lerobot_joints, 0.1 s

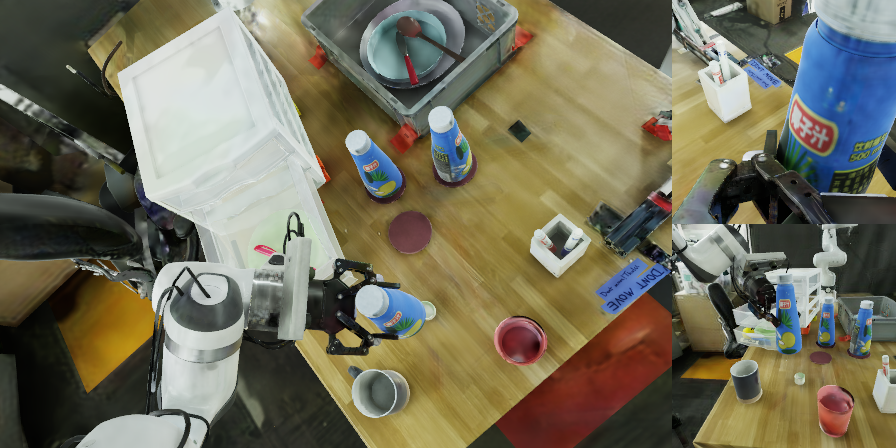R joints 5 23 17 -116 -62 97 -39, 547 -26 234, 4 -88 -48, -100 -4 -1, 67. Camera 467 -203 979, 26 35 -90, 11 -94 -33
{"j1.pos": 5.0, "j2.pos": 23.1, "j3.pos": 16.5, "j4.pos": -116.1, "j5.pos": -61.9, "j6.pos": 96.5, "j7.pos": -38.7, "grip.pos": 81}

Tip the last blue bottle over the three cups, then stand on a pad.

{"j1.pos": 5.0, "j2.pos": 22.2, "j3.pos": 16.2, "j4.pos": -118.8, "j5.pos": -63.0, "j6.pos": 100.7, "j7.pos": -26.6, "grip.pos": 33}
